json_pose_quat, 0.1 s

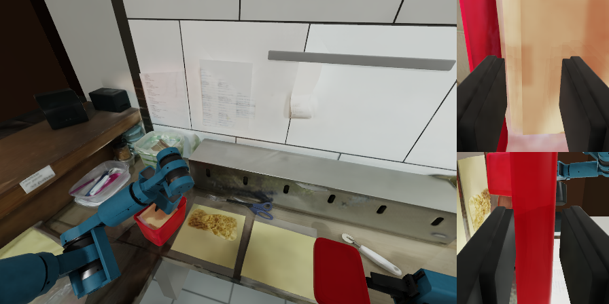R 267 -357 158, 28 96 0, -1 0 100, 19. L 514 257 132, 24 37 -90, -47 -77 -44, 23. Base. Camera 58 1 689, 81 0 -58, 0 -100 1
{"right": {"position": [0.267, -0.357, 0.158], "rotation": [0.103, 0.097, 0.699, 0.701], "gripper": 0.019}, "left": {"position": [0.514, 0.257, 0.132], "rotation": [0.218, -0.937, 0.264, -0.066], "gripper": 0.023}, "base": [0.000, 0.000, 0.000]}

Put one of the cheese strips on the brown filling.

{"right": {"position": [0.267, -0.356, 0.158], "gripper": 0.007}, "left": {"position": [0.517, 0.261, 0.124], "rotation": [0.217, -0.937, 0.264, -0.067], "gripper": 0.022}}
